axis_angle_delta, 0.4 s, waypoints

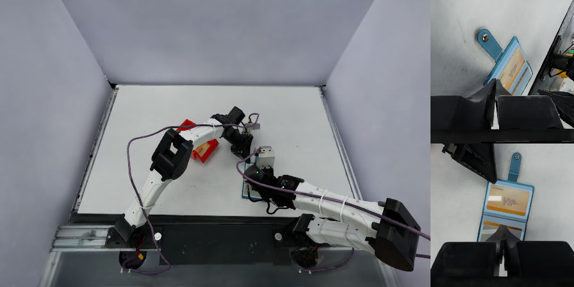R 206 -156 72, 73 0 -69, 2 -100 2, 0. L 306 -136 23, -28 -71 -64, -53 -44 72, 0. Camera -110 8 857, 51 0 -86, 0 -100 0

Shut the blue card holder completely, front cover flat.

right position: -2.7 -0.2 -0.8; rotation: -0.24 0.32 0.92 24.8
left position: -0.1 0.5 -1.5; rotation: 1.00 0.02 0.04 2.7
